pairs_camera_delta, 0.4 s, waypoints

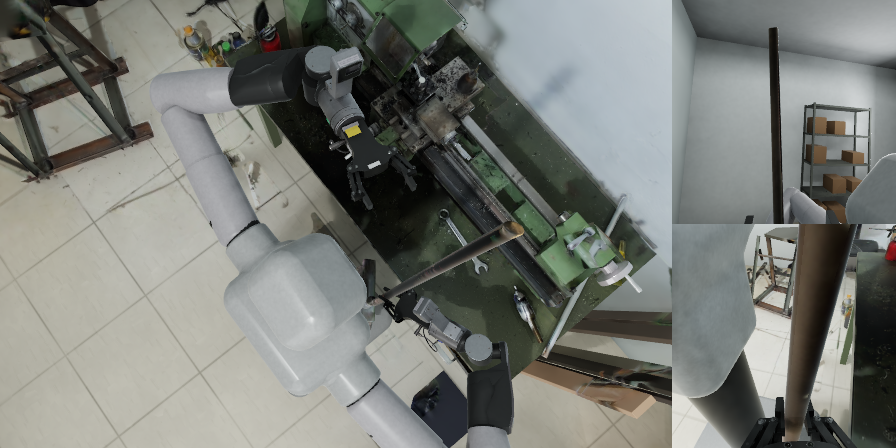R 126 179 1143, -77 -40 50, 57 -79 24, 16. L 84 -52 719, 43 83 -36, -90 40 -14, 70. Camera 1329, 0 -17 -99

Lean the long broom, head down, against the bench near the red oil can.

R: position x=-24 y=-47 z=-21 rotation rx=+1.3 ry=-0.8 rz=-7.4 grip=-16 | L: position x=+8 y=+15 z=-12 rotation rx=-1.9 ry=+1.8 rz=+2.4
